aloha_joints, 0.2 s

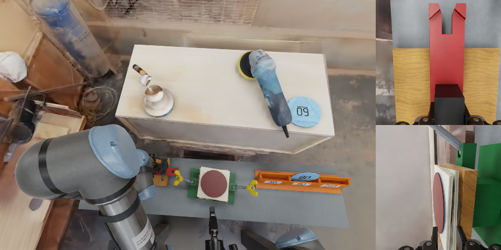R joints 34 -141 -139 -60 31 -107, 209 6 812, 98 7 -18, -18 -1 -98, 26. L joints -72 -134 -141 5 90 -253, 384 310 718, -1 -1 -100, -100 0 1, 32. Camera 252 84 1770, 35 5 -94, 6 -100 -3
[-1.264, -2.341, -2.460, 0.081, 1.569, -4.408, 0.36, 0.594, -2.458, -2.432, -1.054, 0.549, -1.868, 0.30]

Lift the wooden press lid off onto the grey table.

[-1.264, -2.345, -2.462, 0.093, 1.568, -4.407, 0.55, 0.594, -2.458, -2.432, -1.054, 0.549, -1.868, 0.30]
